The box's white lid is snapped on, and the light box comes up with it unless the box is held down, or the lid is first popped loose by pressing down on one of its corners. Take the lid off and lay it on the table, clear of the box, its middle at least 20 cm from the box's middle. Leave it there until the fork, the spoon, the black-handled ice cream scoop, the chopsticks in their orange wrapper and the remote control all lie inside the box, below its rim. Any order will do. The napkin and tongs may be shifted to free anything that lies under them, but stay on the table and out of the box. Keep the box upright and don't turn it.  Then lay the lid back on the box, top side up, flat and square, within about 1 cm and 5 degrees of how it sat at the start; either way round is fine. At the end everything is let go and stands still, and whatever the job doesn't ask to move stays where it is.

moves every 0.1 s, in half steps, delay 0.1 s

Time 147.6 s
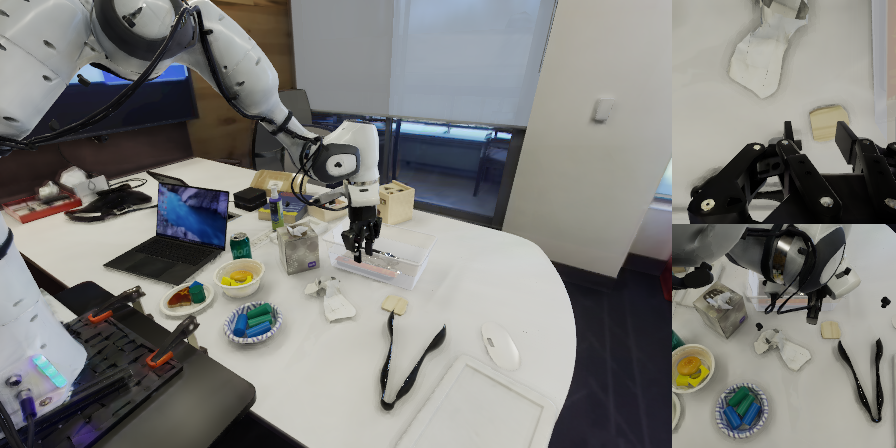C527 R519623430504600495572500569044e427493390

R586510357510582498500
R589514356508582497500
R593518356507582499500
R592524358507582499500
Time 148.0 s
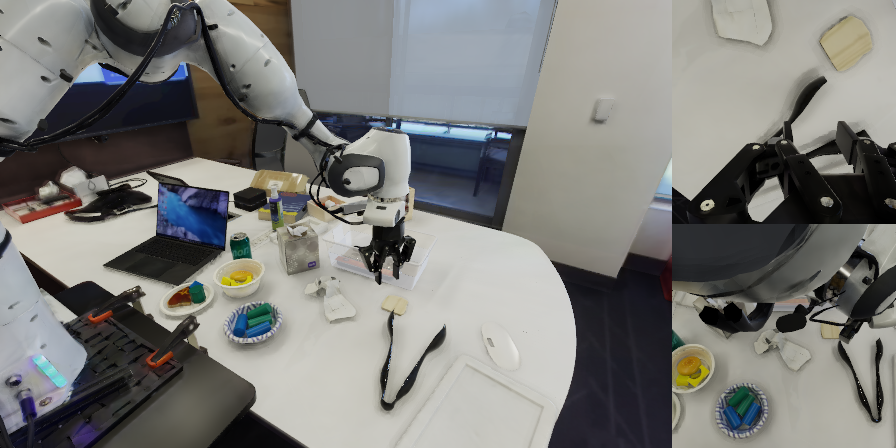C527 R531622405503600496594498533044e433493383

R597530362506584501500
R597534375506584501500
R596540388506586501500
R591550403507584499500
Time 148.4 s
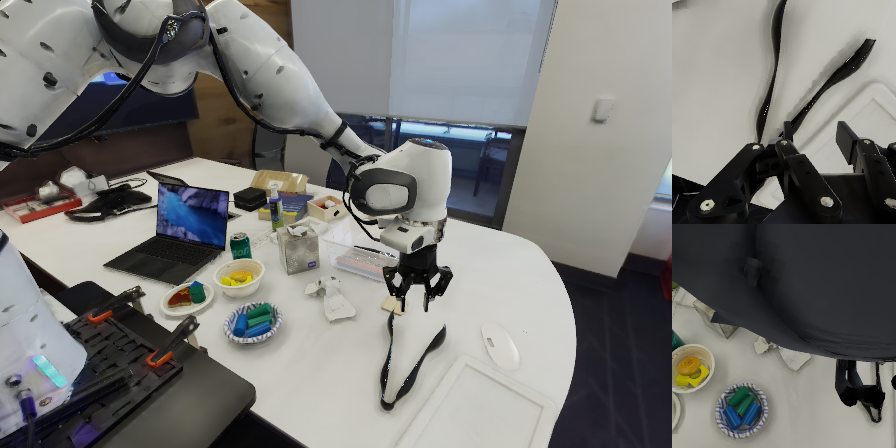C527 R542624381501600497600499490044e440497377

R586558414505584498500
R572568439505578498500
R560576462505574498500
R546568486505558498500
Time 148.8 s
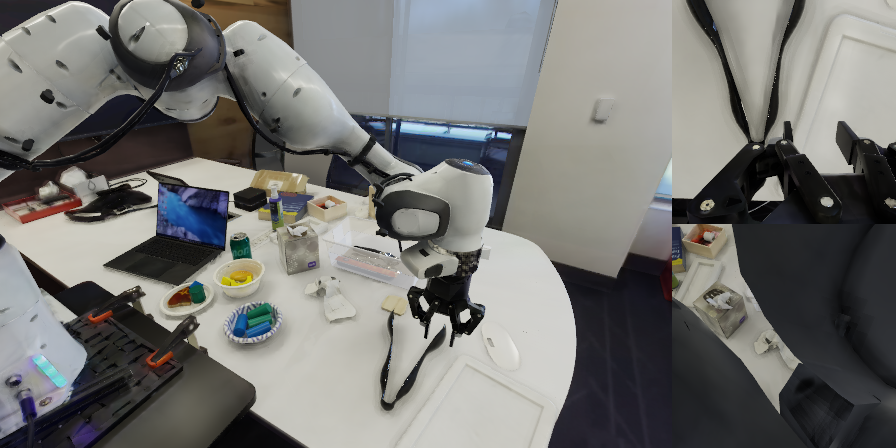C527 R551629365499600498586499450044e446505372

R537558502503544499500
R530540512503526499500
R526526514503512497500
R525518514505506498500
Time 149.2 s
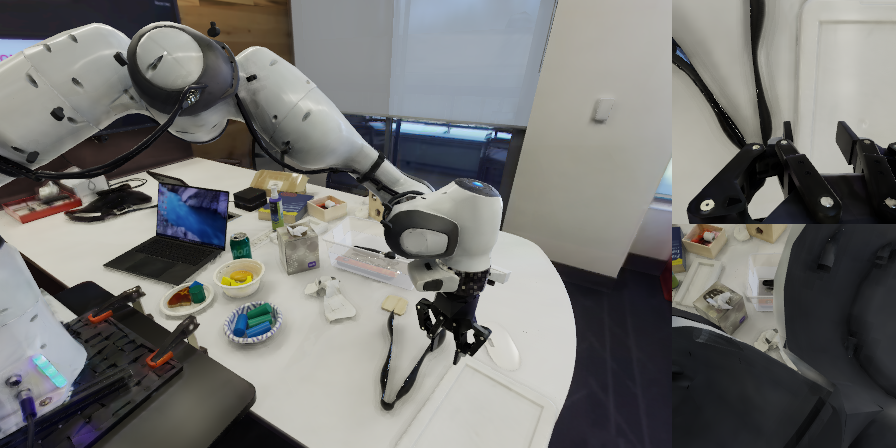C527 R553635363499600498574499432044e449512371

R522514510505502498500
R521514507
R519516507
R517516506
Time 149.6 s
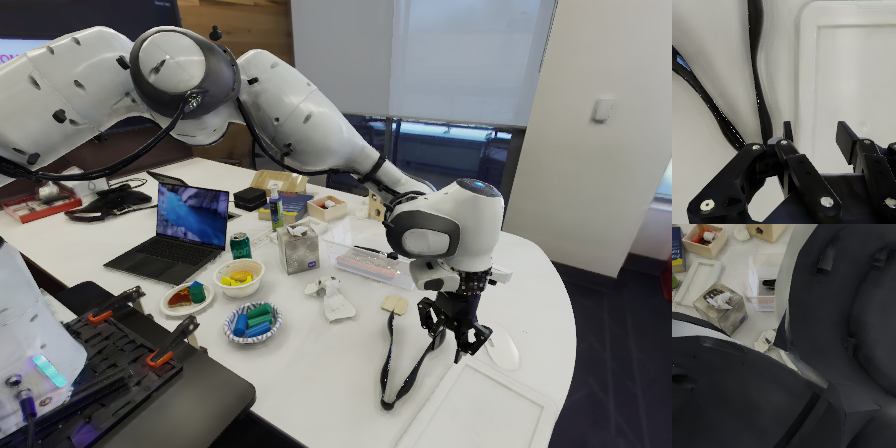C527 R554635364499600499572500431044e449514371

R512512503
R507506503
R504500502
R501496503
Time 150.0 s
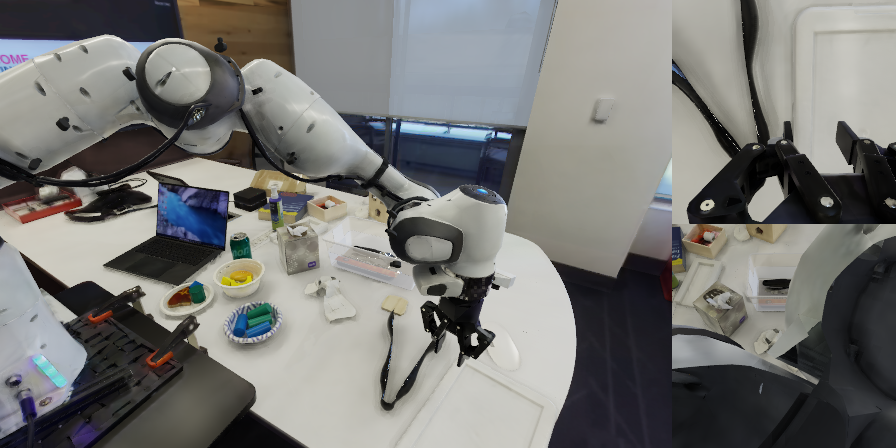C527 R556638364500600499572500431044e450516370

R499496502
R497496501
R496498498
R496498498
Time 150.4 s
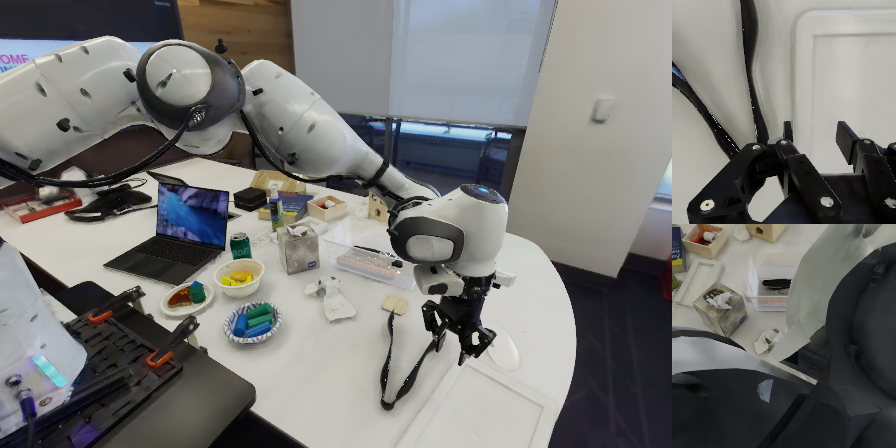C527 R557638365500600500572500431044e451517370

R496498498
R496498500
R496498500
R496498500
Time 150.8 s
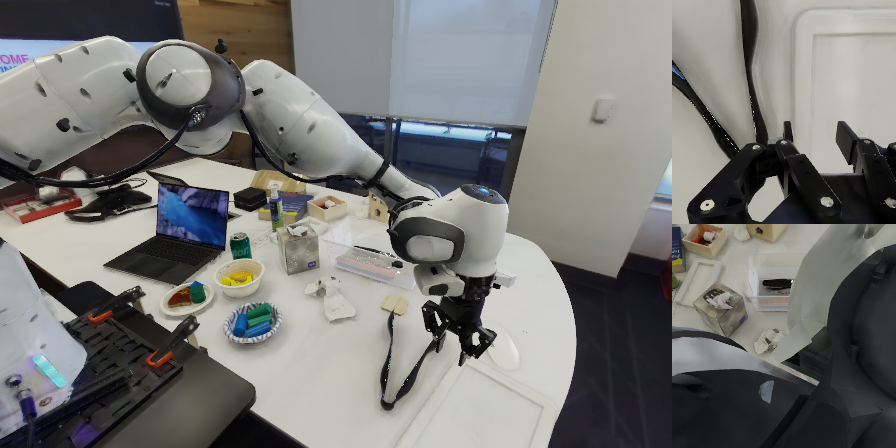C527 R556638364500600500573500431044e451517370

R490506493
R484516488
R470538469500498500500
R457560454
R456574447499496497500
R458582448
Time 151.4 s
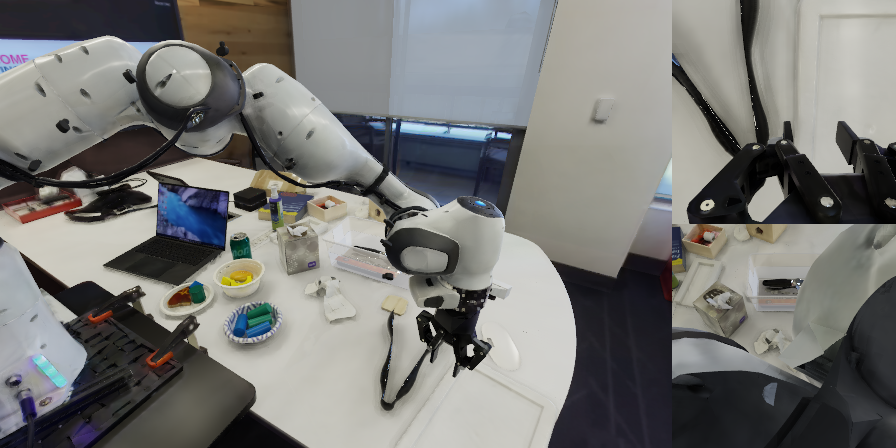C527 R552643360498600500573502432044e451517370

R469580462
R483576475
R494560489498498495500
R504548495499498493500
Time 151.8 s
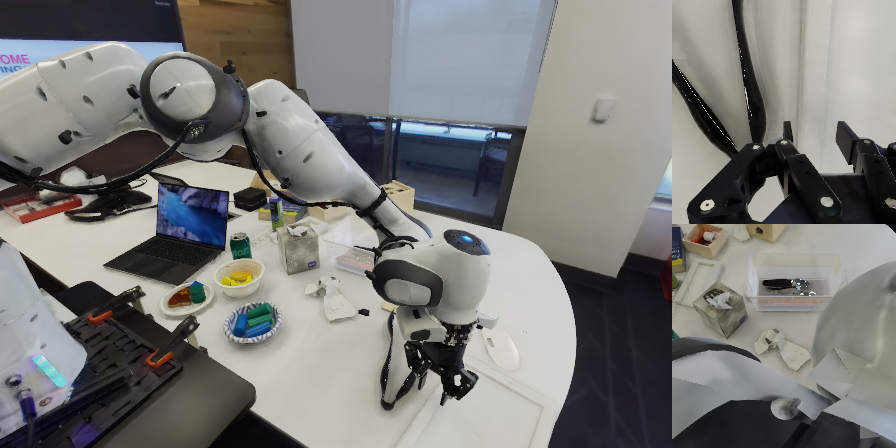C527 R546654354497600500574502433044e452520368

R509534500499498493500
R511526501499498493500
R513522500
R513520500
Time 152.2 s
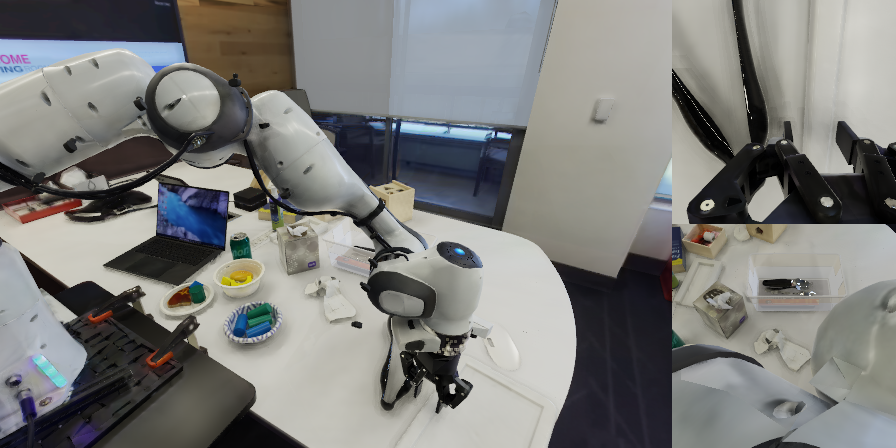C527 R545658354498600500574502433044e452522368

R514520498
R514520498
R514520498
R514520498
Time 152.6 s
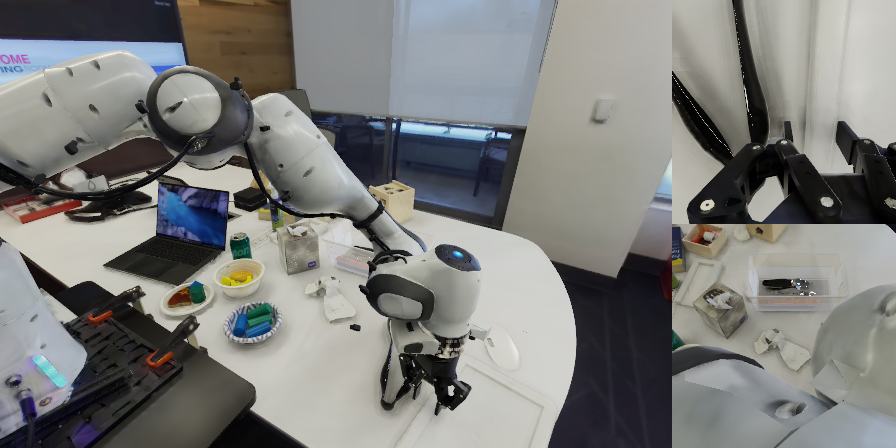C527 R544659354498600500575502433044e452523368

R515516500
R515514500
R515512500
R516512499
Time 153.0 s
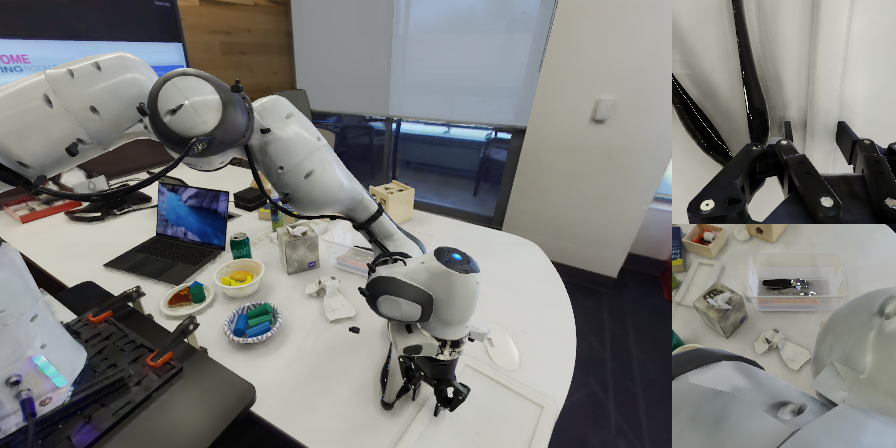C527 R544660354498600500575502433044e452523368

R516512499
R513510500
R509508500
R504508500
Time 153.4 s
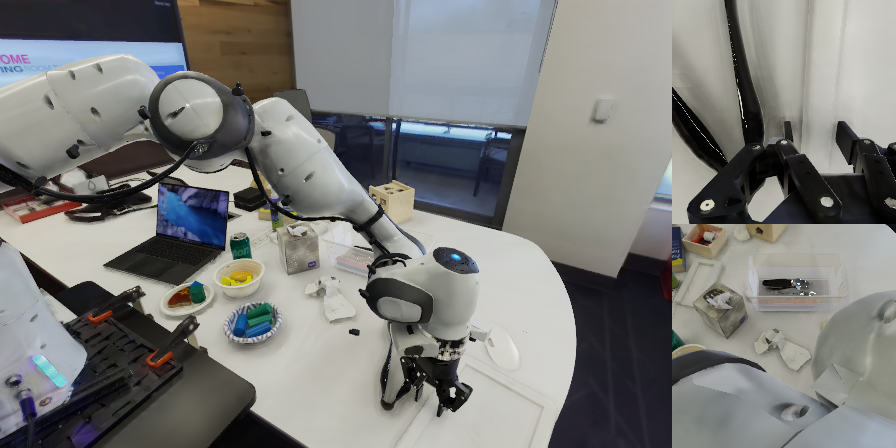C527 R546661354500600500575500433044e453524368

R500508500
R498508499
R498508499
R498508499
R498508499
R498508499
R498508499
R496508498
R496508498
R495506497499502502460
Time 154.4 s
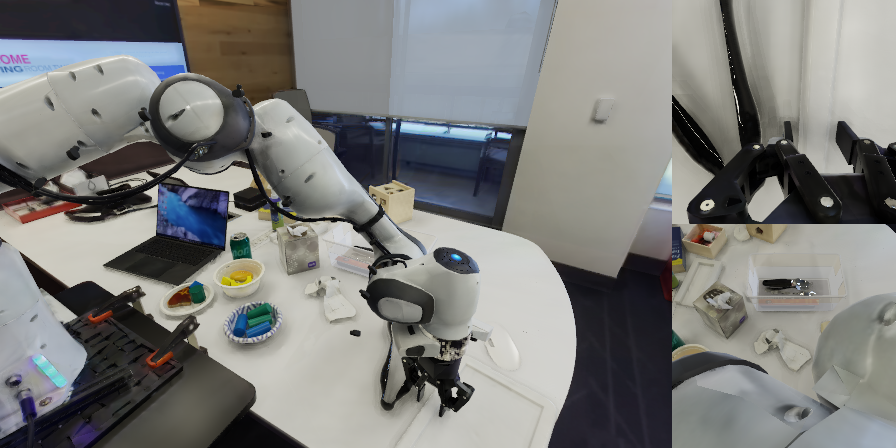C527 R547661354500600500575499434044e453525368

R492502498499502502460
R489504499501500503460
R486506502501500503468
R484506501500500504476
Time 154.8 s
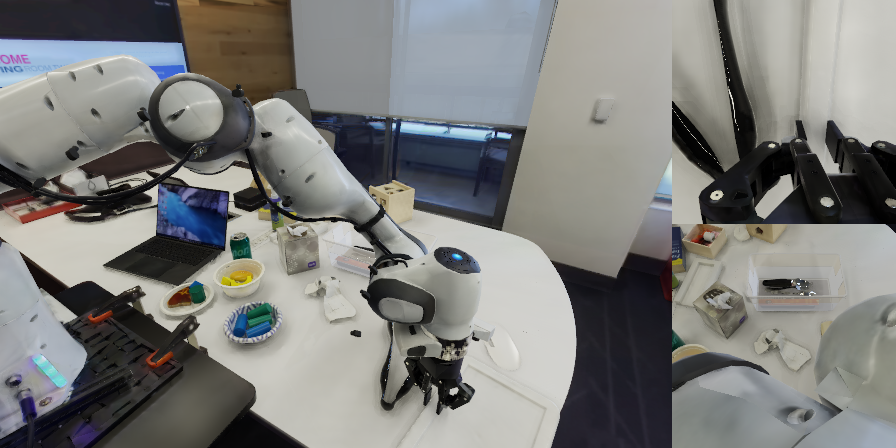C527 R548660354501600500575499433024e453524367

R484506501500500504477
R488496501499500502477
R490486502
R490464502
R490442502496500498490
R490412502
R488384501493500497490
R484372501495500497490
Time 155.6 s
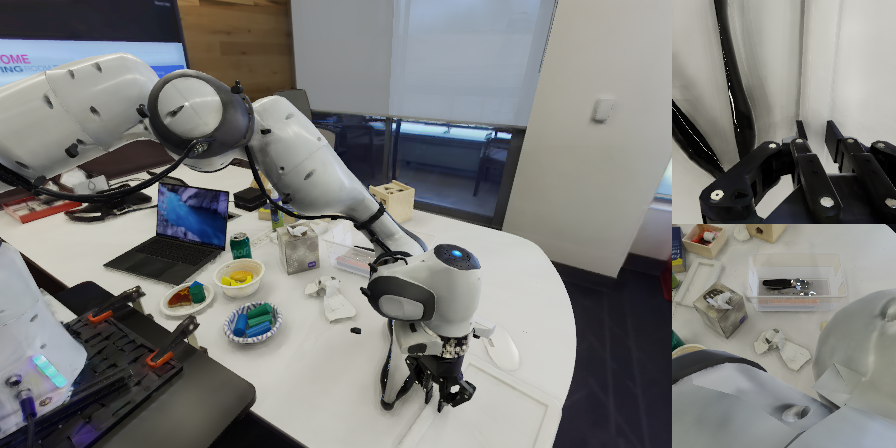C527 R549658354503600499575497434023e452523368

R479374502494502499490
R472402498
R469430495
R467454491496502505490
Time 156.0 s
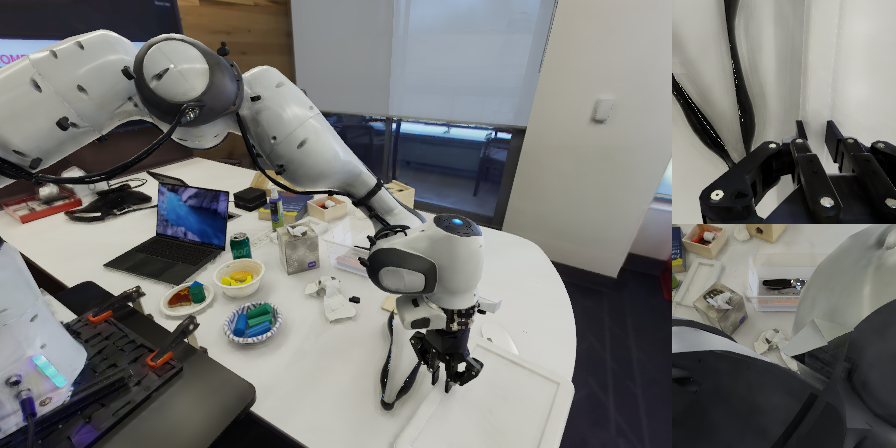C527 R551645355506600498574494434023e450515370

R469464490496500505490
R474466490496500505490
R477464494496500505490
R480464495
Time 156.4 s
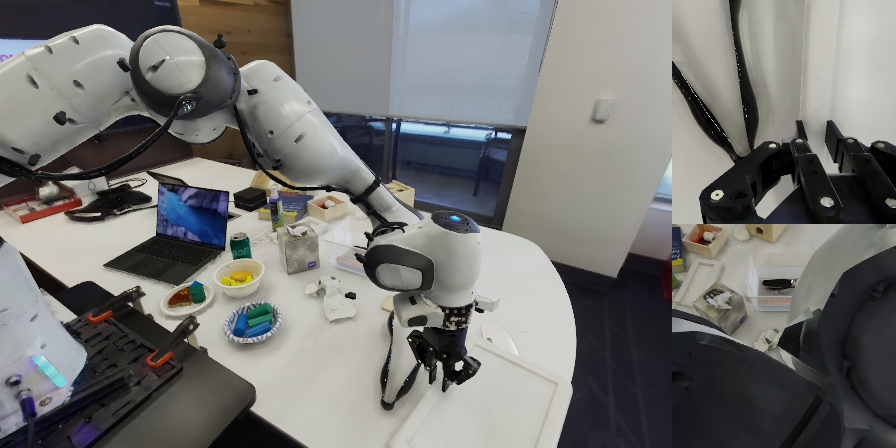C527 R549644354505600498574494433023e449512371

R481472498
R484484497
R490496498
R495504496
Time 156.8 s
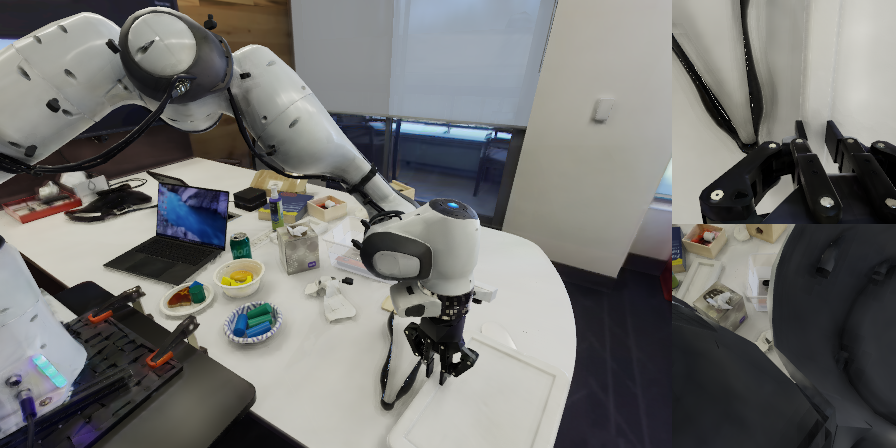C527 R547640354504600497575495434023e447508372

R501508498
R504508500
R508506502
R508506502
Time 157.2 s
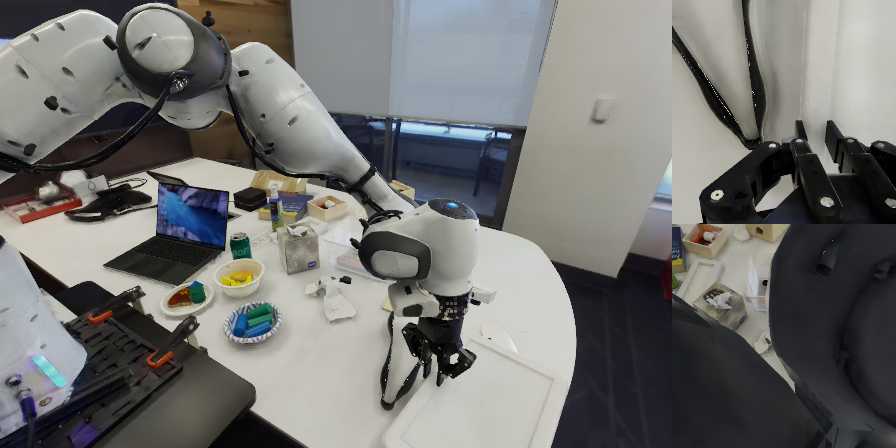C527 R545640354503600496574495433023e447507372

R508506502
R508506502
R508506502
R508506502
R506506501
R506504501
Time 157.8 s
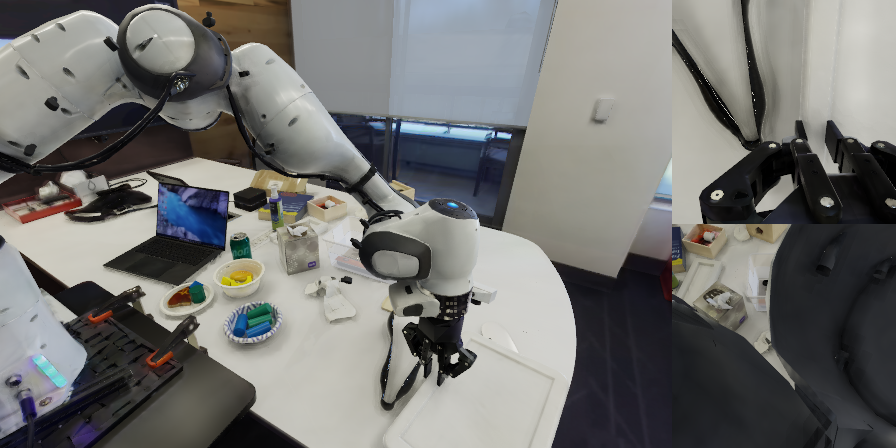C527 R546640354503600496574495433023e447508372

R504504500
hold
hold
hold
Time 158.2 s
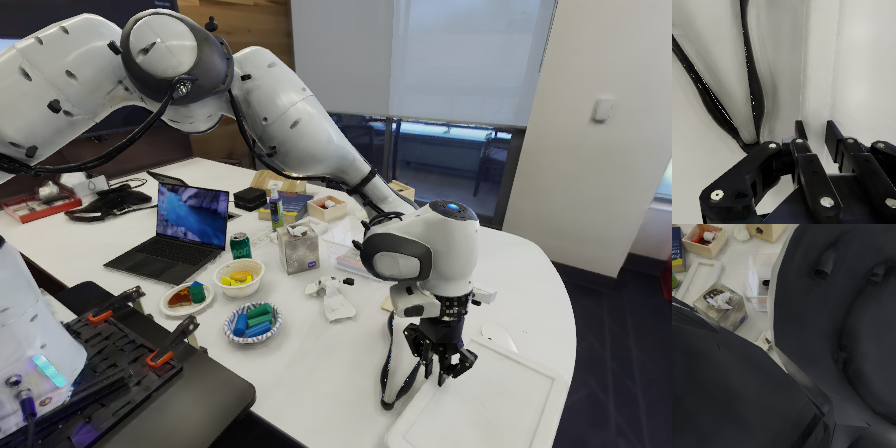C527 R546641354503600496574495433023e448509372

R500498496
R500498496
R499498497
hold
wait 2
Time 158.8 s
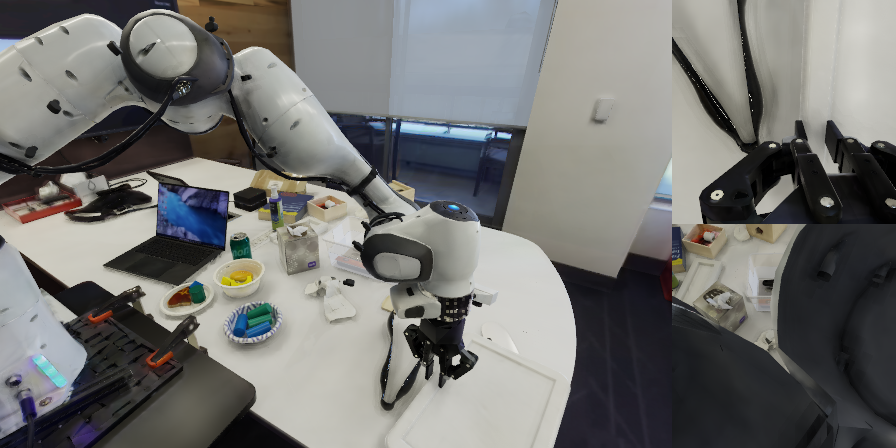C527 R547641354504600496574495433023e448508372

hold
R497482505500494500490
R498468510500488500490
R492428527500472500490
R484390548500456500490
R470378583502438501490
R454380613504428502490
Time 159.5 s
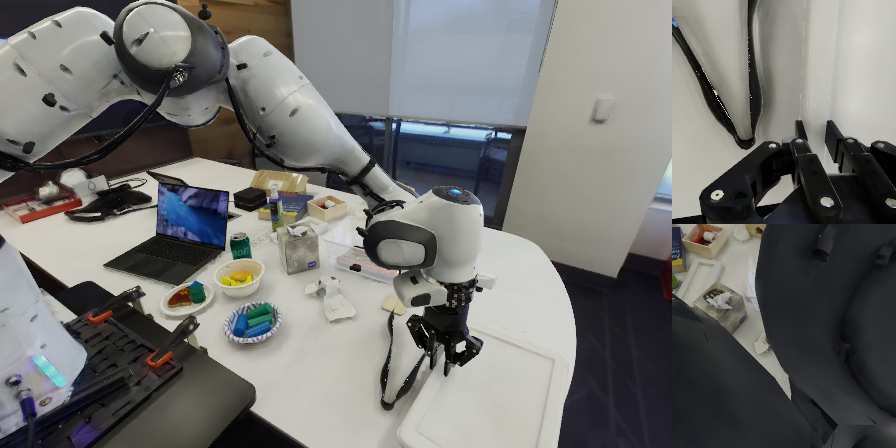C527 R549633357505600495582493443023e446505372

R437410641503420503490
R429440659501414503490
R425468672501412503490
R425486677501412503490
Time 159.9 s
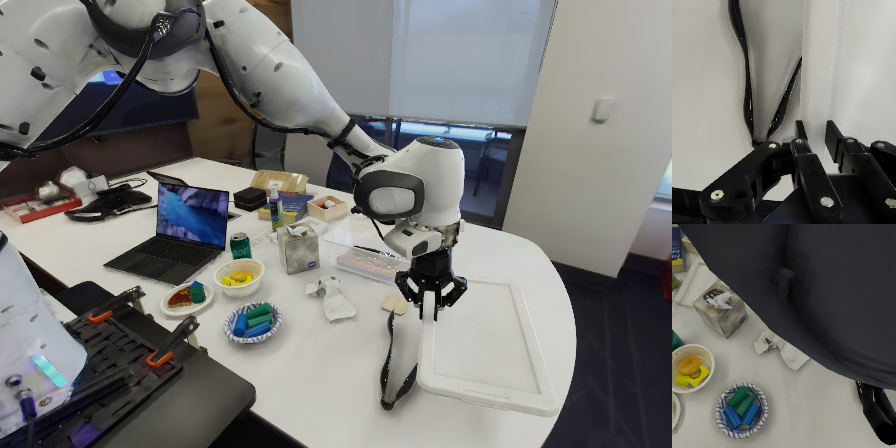C527 R545620378506600498597494477023e439495376

R432492676500412500490
R439494675501414498490
R446492673502414496490
R453490677502414496490
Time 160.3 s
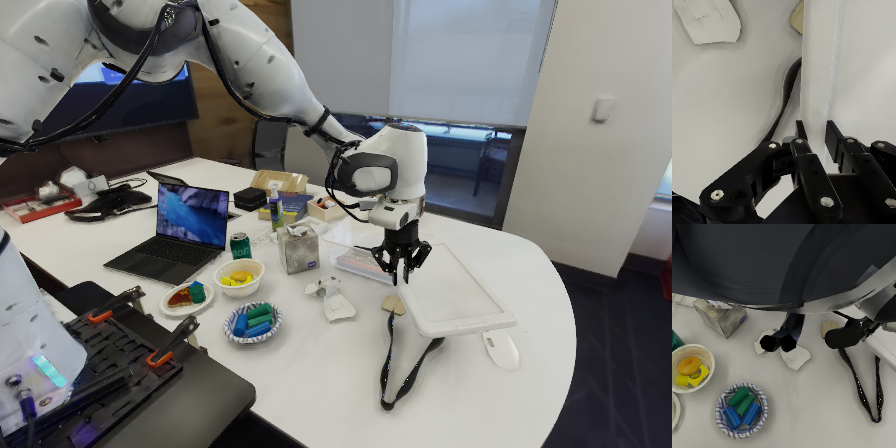C527 R535619406504600501598496519023e434492382

R457490678502414496490
R459492679502414496490
R461498678499414497490
R462506677498416499490
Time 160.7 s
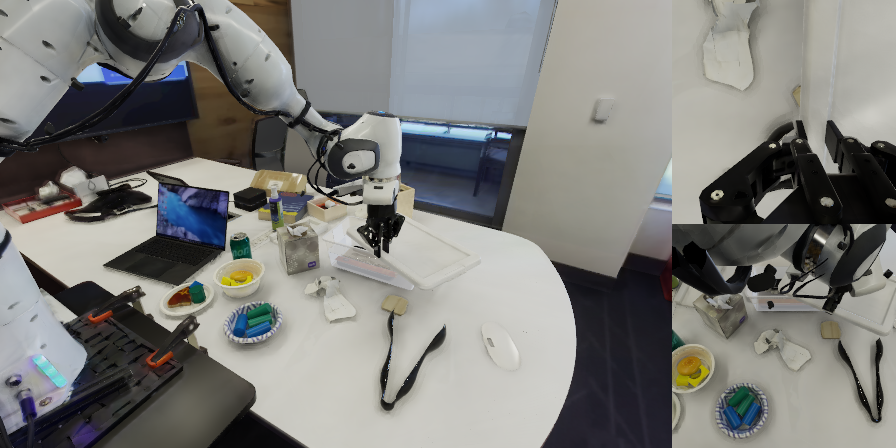C527 R528617433505600504582494556023e431494386

R471520658498422499490
R477534639498426499490
R490560599499448497490
R498582567499466497490
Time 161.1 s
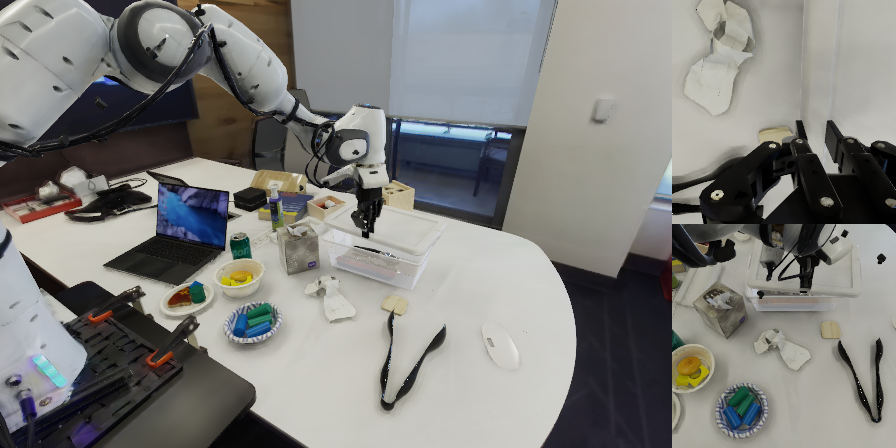C527 R522617456503600506557494582023e430500391

R502582538498480499490
R504572524498488499490
R505546518501490498490
R506524516501492498490
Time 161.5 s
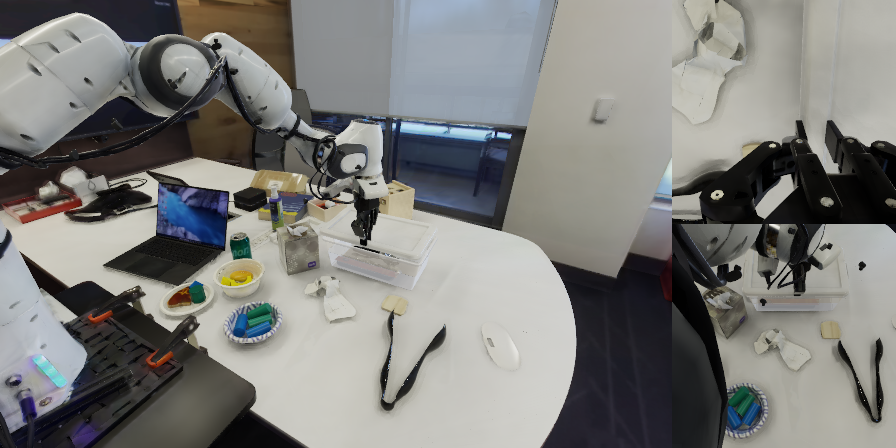C527 R521627460502600504550495586023e432509394

R504510515503492497490
R504504515503492499490
R501506512503492499490
R499508511501492498490
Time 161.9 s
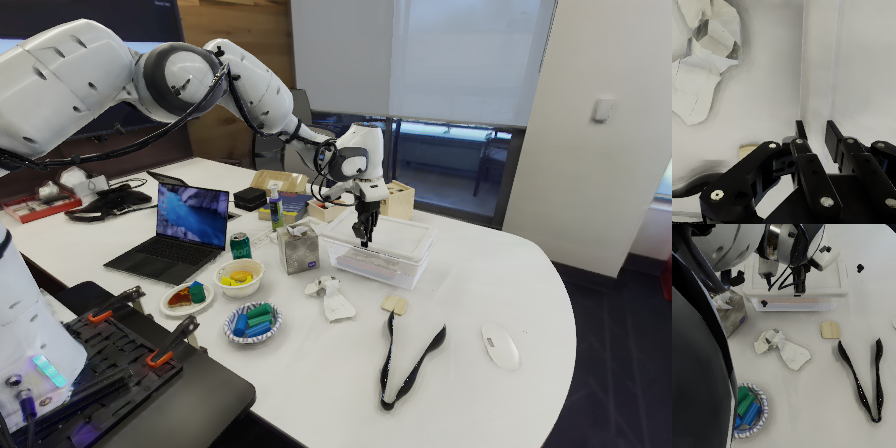C527 R522628461503600505550495587023e433511394

R498510510
R498508508
R499506506
R501502503
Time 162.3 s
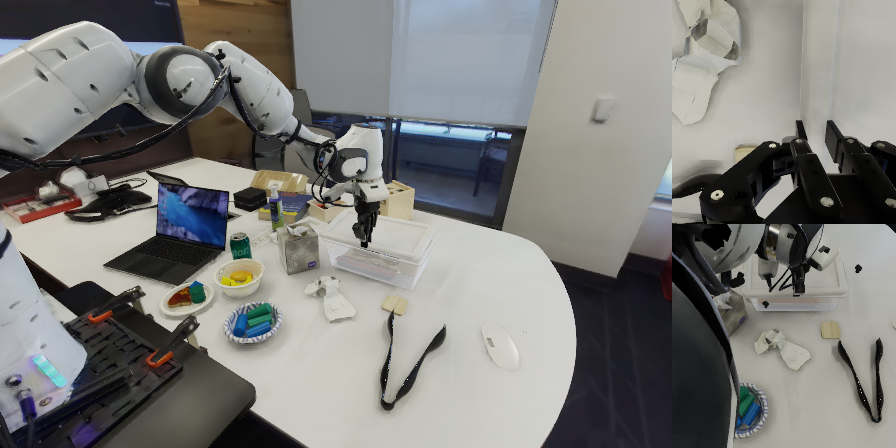C527 R522629462503600505547494588023e433512394

hold
hold
hold
hold
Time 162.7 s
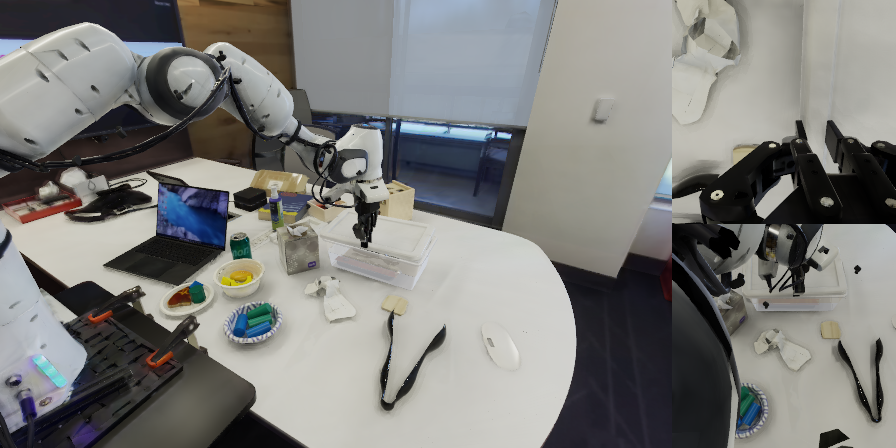C527 R522629462503600505547494588024e433512394

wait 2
R498508499
R500514500
R500518500
R500520500
R503518503
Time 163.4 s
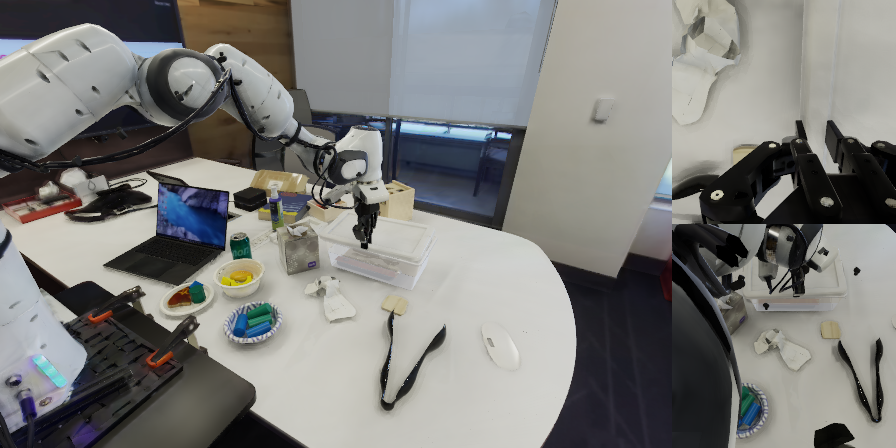C527 R522630462503600505547494588024e433513395

R504514506
R506512507
R507512508499502502490
R503512503
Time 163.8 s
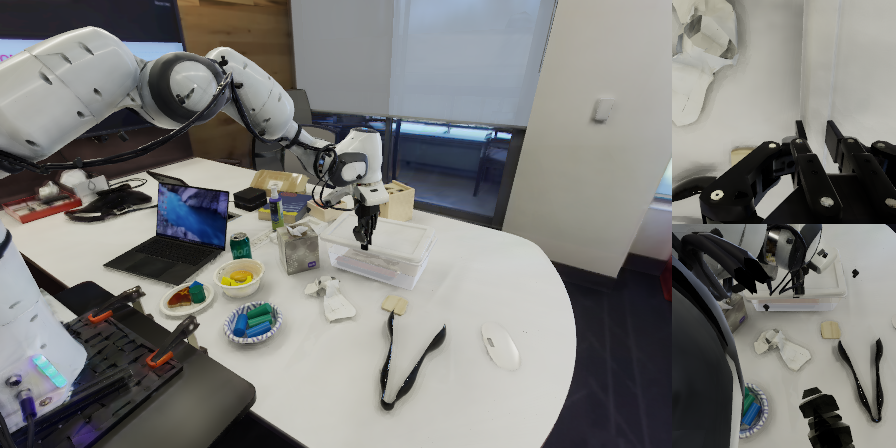C527 R522631462504600505547494588024e433514395

R498512499496502505490
R496510494493504506490
R494510493490504507490
R493512492490504508490
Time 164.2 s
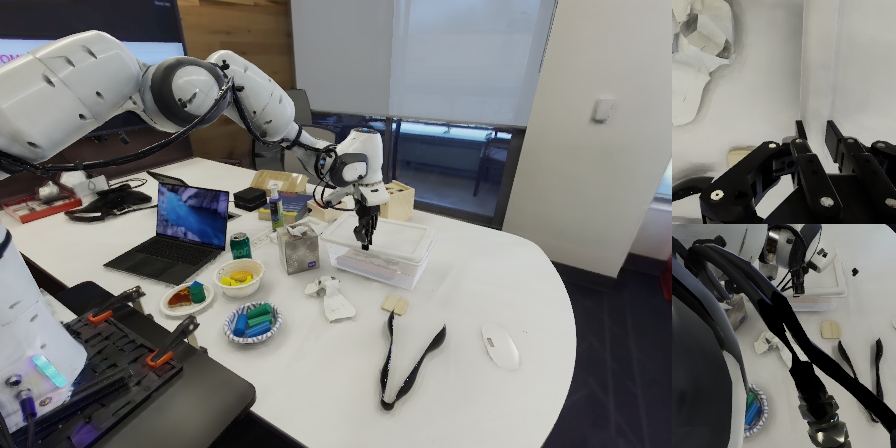C527 R523632463504600505546494589024e434516395

R493514492487504509490
R493514492490504508490
R493514492490504507490
R493516492493504506490
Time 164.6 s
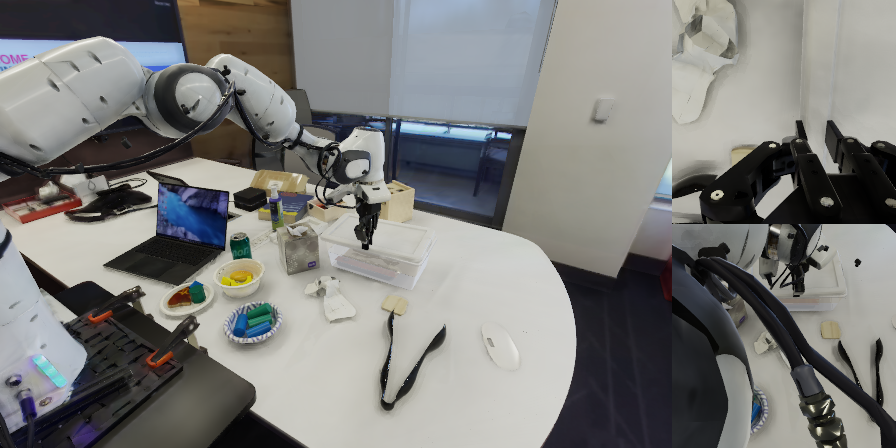C527 R523631463501600502546498589023e434518395

R493516492494504504490
R493518492494504504490
R493516492
R494514493
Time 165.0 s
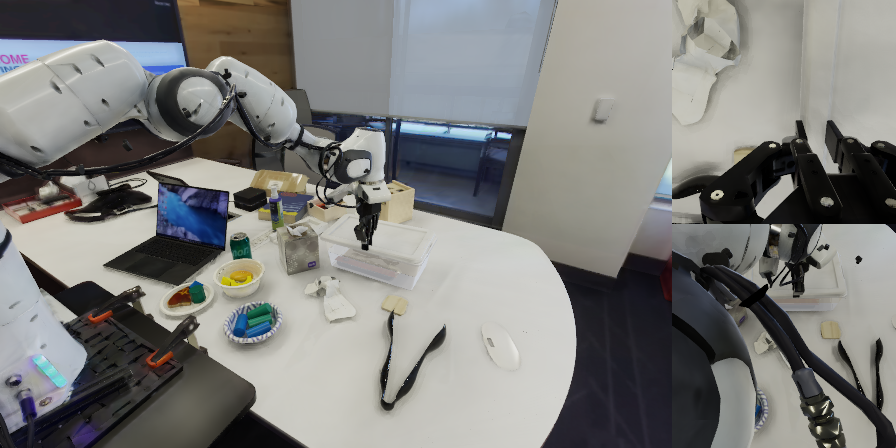C527 R523632463500600500547500588023e434520395

R494510493
R494508493
R494508493
R494508493
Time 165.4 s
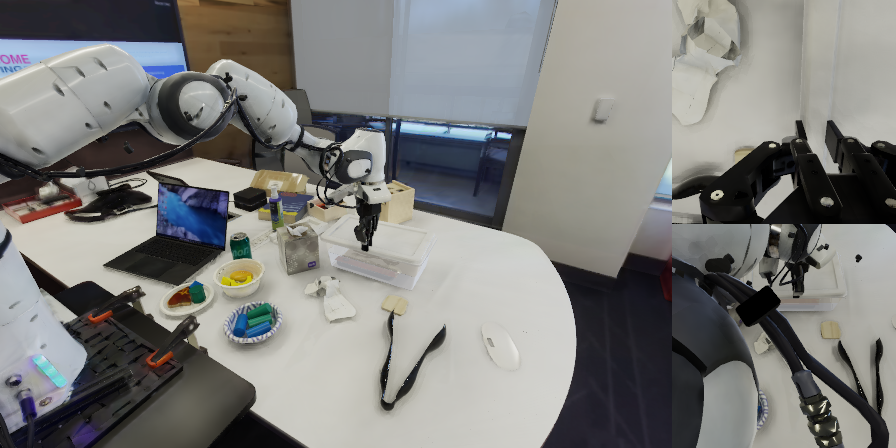C527 R523633463500600499547501588024e434521395

R494508493
R494508493
R494508493
R494508493
R494508493
R494508493
R494508493
R497500497499502502514
R499494497499500502510
R499492497500500500516
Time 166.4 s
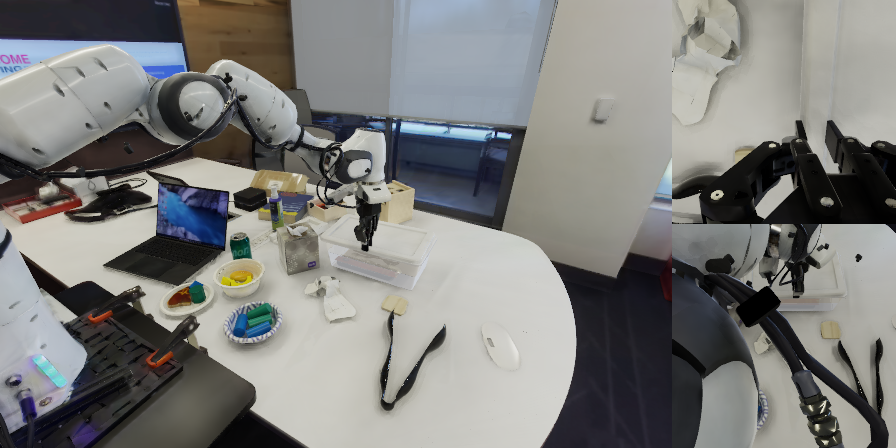C527 R522633463500600499547501588027e434521395

R503490503501500498509
R504476506503500499506
R504462506
R492422507
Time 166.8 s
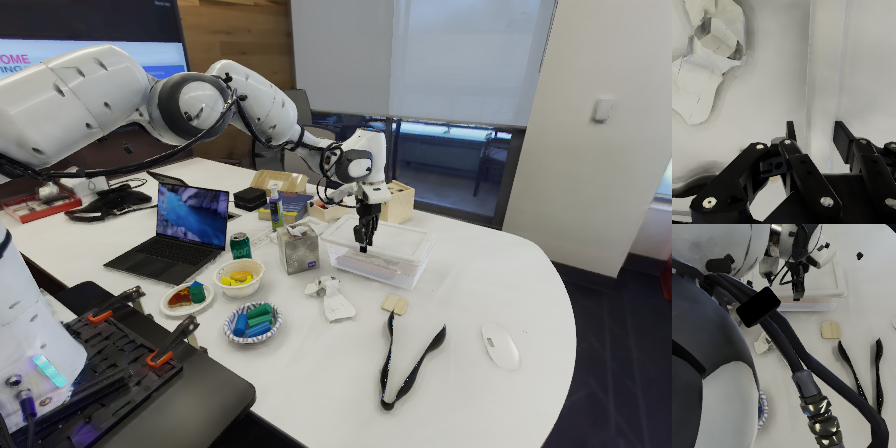C527 R522633462499600498547503588040e434521395

R481384509
R457352511503502497506
R430334509503502499506
R418346502502502501506
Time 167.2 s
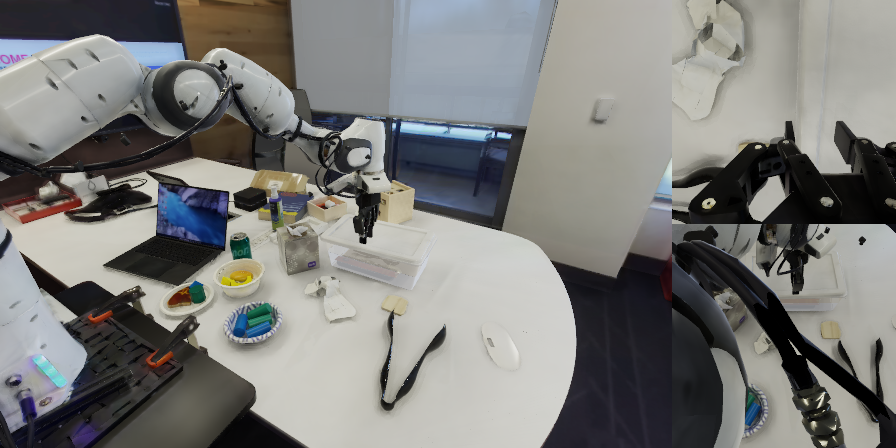C527 R521623464500600498547501588044e433515395

R415364494
R430398485
R445424481
R461448480
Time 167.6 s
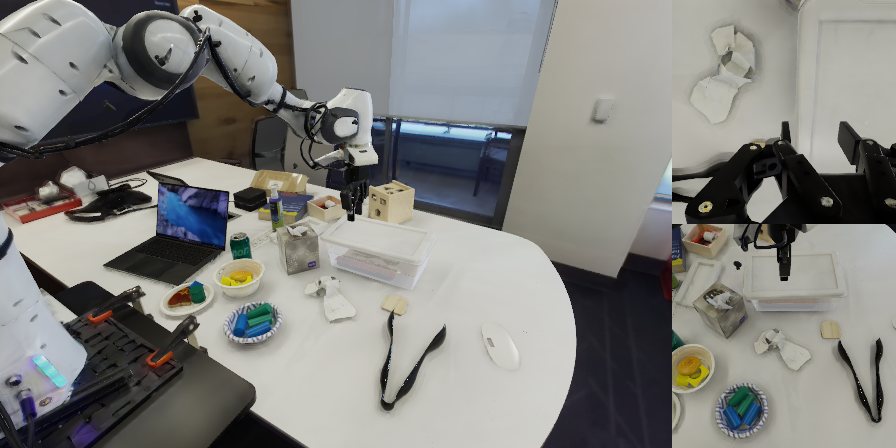C527 R513608467500600498548502588048e427501395

R473462481
R481468484
R485468489
R488466492
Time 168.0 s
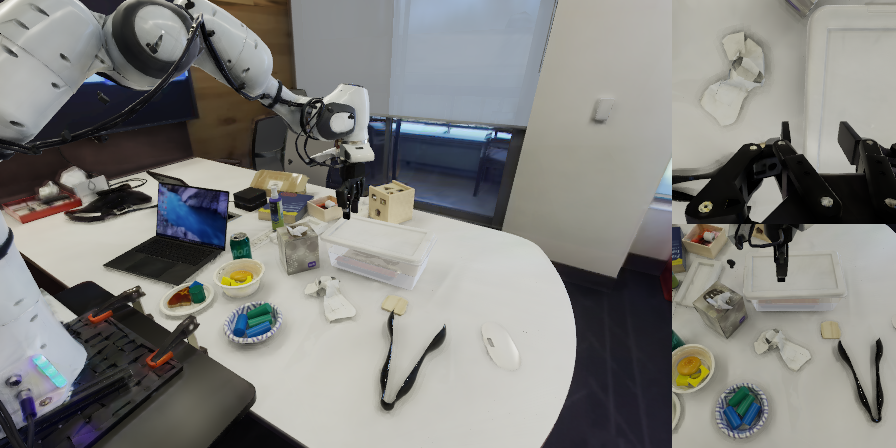C527 R510606465498600497548503588048e425497394

R489468495
R488478492
R489492490
R492504490
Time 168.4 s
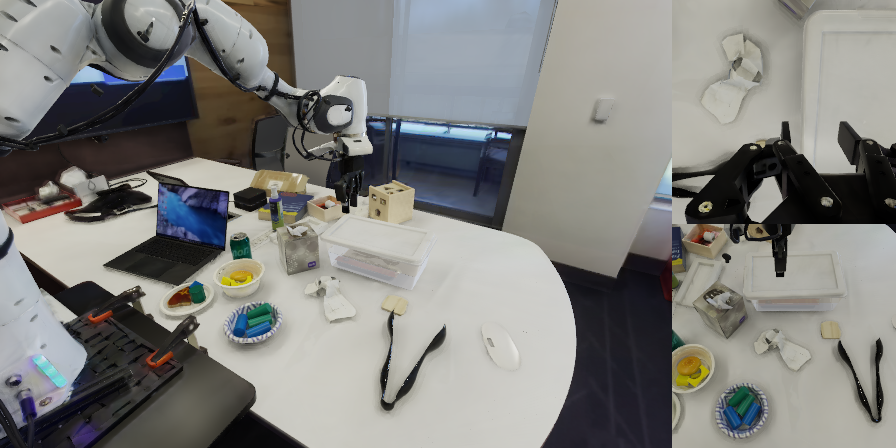C527 R509601466500600499548501588048e423493393

R497512492
R502512496
R504508502
R505502504
